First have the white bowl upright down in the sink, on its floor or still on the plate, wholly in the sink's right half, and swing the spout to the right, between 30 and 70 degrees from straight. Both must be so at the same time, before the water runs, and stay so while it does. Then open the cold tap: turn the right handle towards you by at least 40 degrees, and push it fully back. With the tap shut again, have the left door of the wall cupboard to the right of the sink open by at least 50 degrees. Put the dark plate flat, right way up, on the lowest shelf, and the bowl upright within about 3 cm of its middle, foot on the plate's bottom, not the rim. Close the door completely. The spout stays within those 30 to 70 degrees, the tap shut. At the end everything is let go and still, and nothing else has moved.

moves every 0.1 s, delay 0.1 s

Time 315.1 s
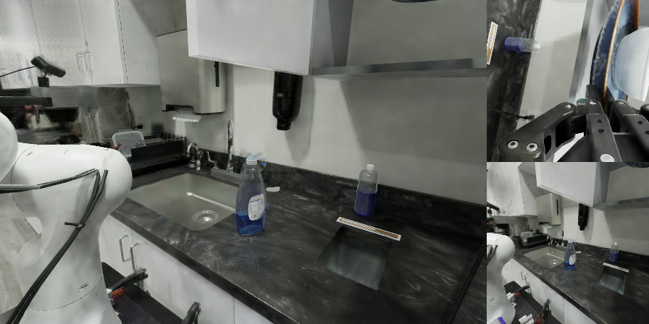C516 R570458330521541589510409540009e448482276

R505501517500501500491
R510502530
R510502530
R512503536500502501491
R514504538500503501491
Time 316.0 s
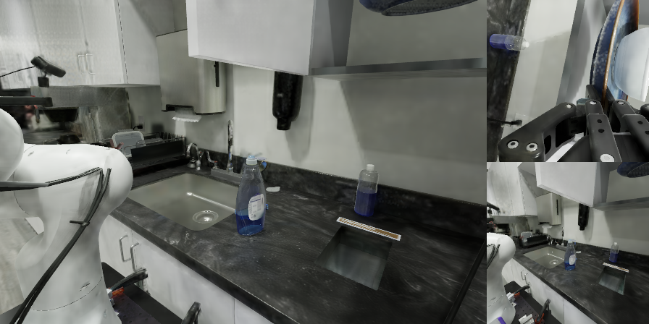C516 R576460347523539589508408538009e451481278

R513503532499504503491
R515503535499504503491
R514504527499505503491
R516505531498505503491
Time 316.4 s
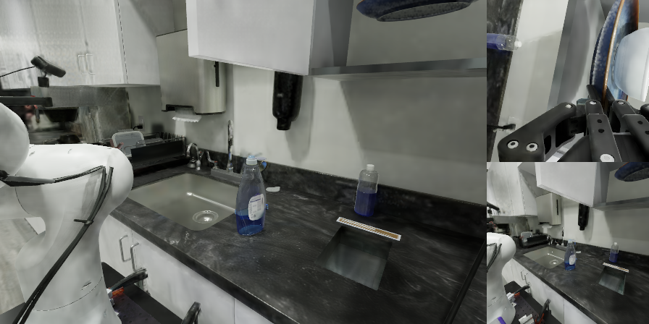C516 R579460358524538589508408537009e453480280

R518506533498505502491
R516505526498505502491
R518506530498505502491
R519506533498505502491
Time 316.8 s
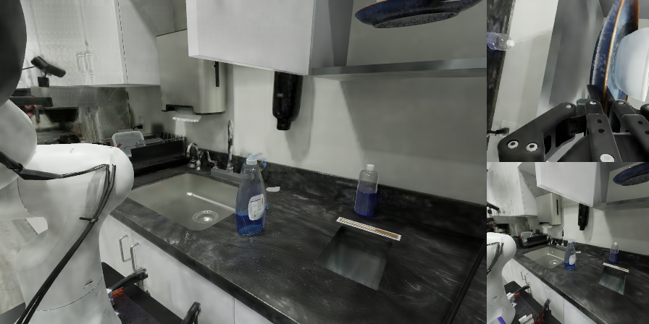C516 R583461368525538589509407537009e457478283

R516505525499505502491
R517504529499505502491
R519504532499505502491
R516503525498505502491
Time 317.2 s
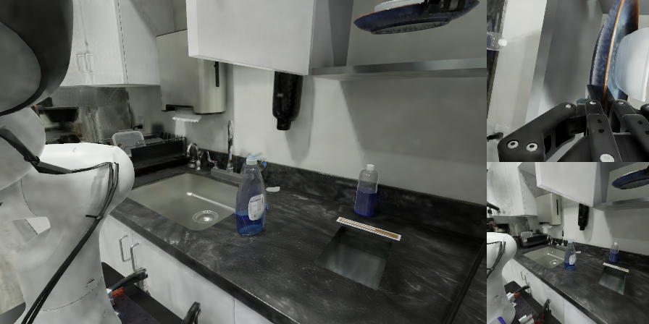C516 R586462377526537589509407536009e460477286

R517505527498505502491
R518506528498505502491
R517511523497505502491
R515516518497504502491
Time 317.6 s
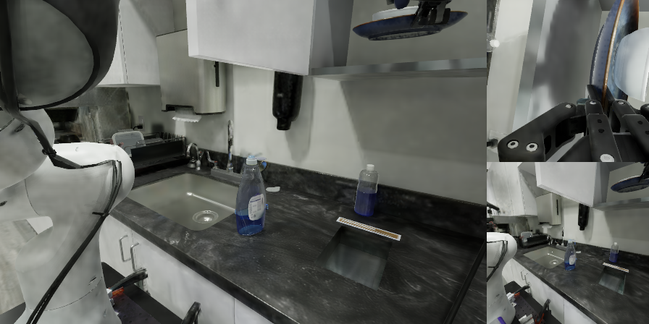C516 R590464387528537589511407536009e464477291

R513520512496504501491
R511523507496504501491
R509517502496504501491
R508516501496503501491
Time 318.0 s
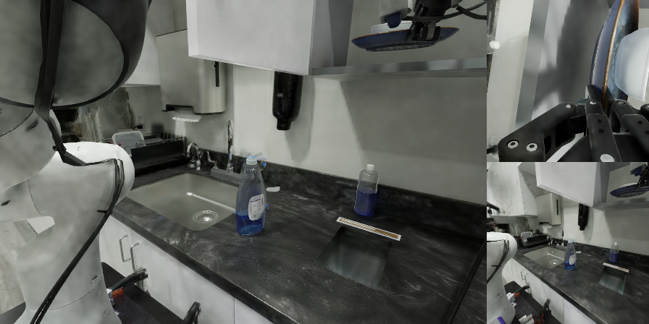C516 R592470393528539588512408537009e466477293

R508515501496503500491
R508514502496503500491
R508511501496503499491
R507511499496503499491
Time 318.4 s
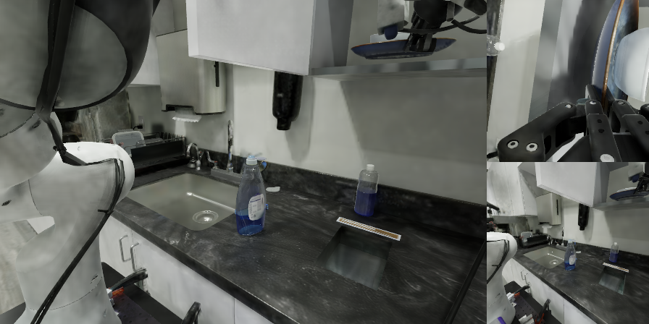C516 R593474395527540588514408537009e467477293

R506510497495503499491
R506510496495503499491
R506511495495502499491
R506511495495502499491
